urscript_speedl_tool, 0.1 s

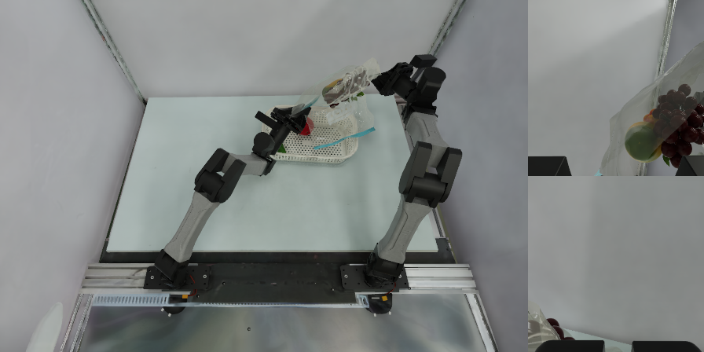R 335 683 759, -54 -1 84, 78 38 50, 0. L 117 757 704, 57 -52 64, 63 -23 -74, 26. Camera 955, -3 87 50, 100 3 0

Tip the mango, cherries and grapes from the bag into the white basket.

speedl(in_tool([0.000, 0.008, 0.038, 0.15, -0.14, 0.21]), a=5) # right
rq_move(255) # right
speedl(in_tool([0.054, 0.029, -0.011, 0.31, -0.43, -0.17]), a=5) # left
rq_move(255) # left
